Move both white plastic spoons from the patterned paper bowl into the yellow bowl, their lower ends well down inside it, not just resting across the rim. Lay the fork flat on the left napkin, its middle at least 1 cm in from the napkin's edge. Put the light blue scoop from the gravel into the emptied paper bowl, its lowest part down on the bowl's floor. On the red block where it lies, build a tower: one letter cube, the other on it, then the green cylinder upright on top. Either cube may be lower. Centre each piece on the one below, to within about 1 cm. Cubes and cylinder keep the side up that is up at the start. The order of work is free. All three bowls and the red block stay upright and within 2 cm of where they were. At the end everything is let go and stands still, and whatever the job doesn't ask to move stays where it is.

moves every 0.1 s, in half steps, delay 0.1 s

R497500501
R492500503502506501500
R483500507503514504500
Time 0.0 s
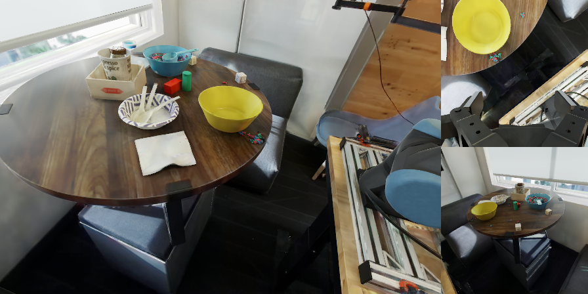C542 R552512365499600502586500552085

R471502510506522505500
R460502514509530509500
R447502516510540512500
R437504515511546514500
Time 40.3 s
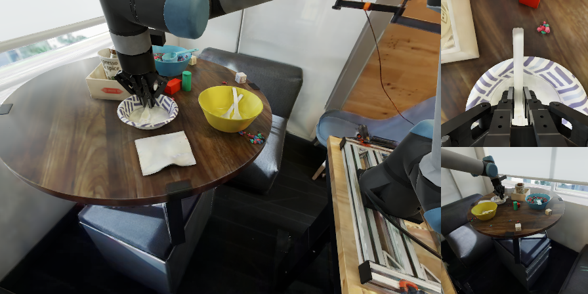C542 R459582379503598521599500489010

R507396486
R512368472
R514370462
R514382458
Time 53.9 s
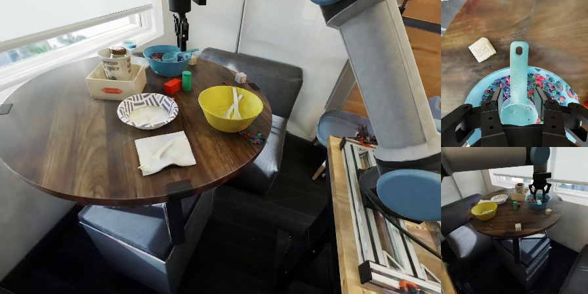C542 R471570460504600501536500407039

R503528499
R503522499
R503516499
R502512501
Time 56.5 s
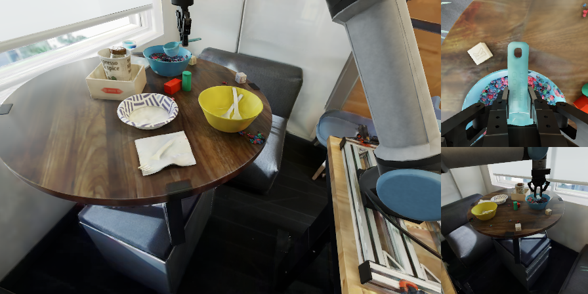C542 R474561457504600501536499407020

R522446482
R514464489
R507476495
R504482497
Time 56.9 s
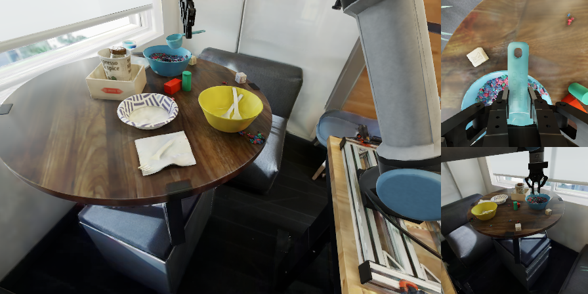C542 R477556456504600501536499407020

R503484499
R501486498
R501490498
R500494500
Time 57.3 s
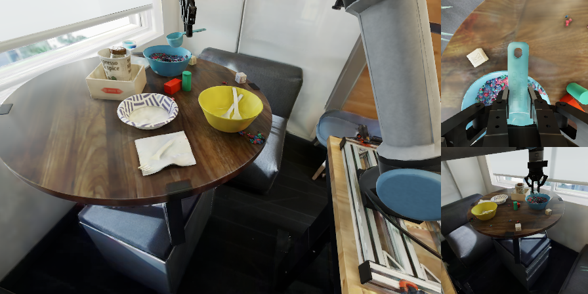C542 R477555455504600501536500407020

hold
hold
hold
hold
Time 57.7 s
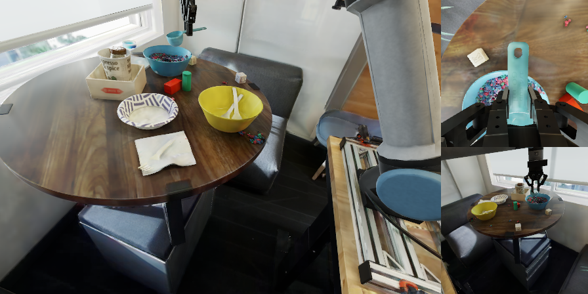C542 R477554455504600501536500407020

R492504485
R474510436
R453520365501500503490
R436532283499500506490
R445530305
R446538252497500505490
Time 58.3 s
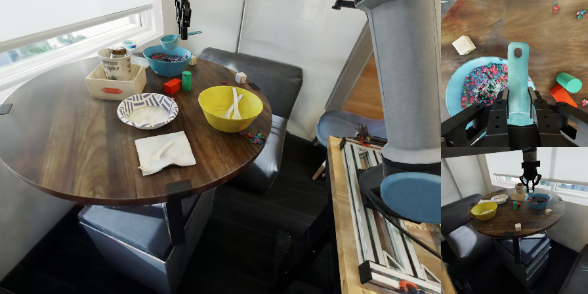C542 R472556439502600502536501407020

R459546212496500507490
R473540261497500505490
R488546231496500507490
R498536301
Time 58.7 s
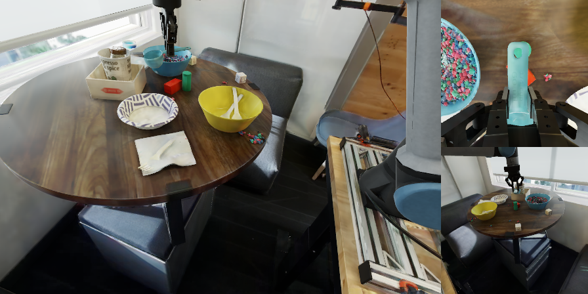C542 R467560414500600501536501407020

R511540284496500504490
R521542292
R523538317
R520528365
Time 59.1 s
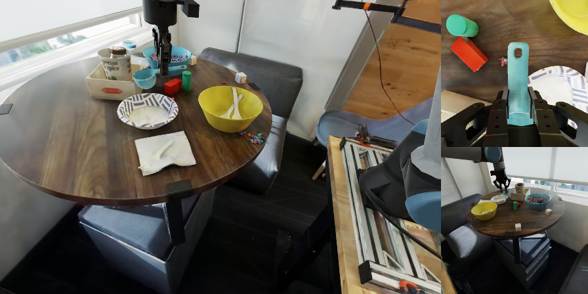C542 R468565386498600500535501407020

R514520413
R509512451
R504508473
R504506484
